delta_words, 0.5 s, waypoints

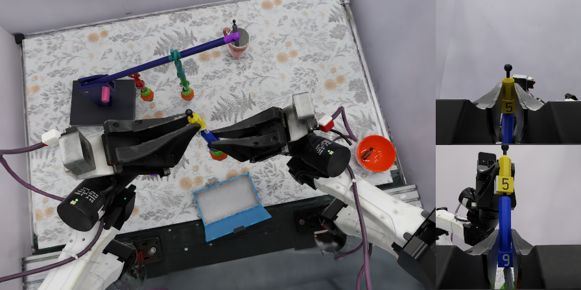R -3 468 99, -81 -59 1, -10 15 98, 15. L -46 389 105, 64 -66 39, 34 -22 -92, 14. Camera 883, 0 98 18, 100 0 0

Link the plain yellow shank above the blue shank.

R right 1 tipaway 0 open 30 L right 2 down 1 tipaway 0 close 14
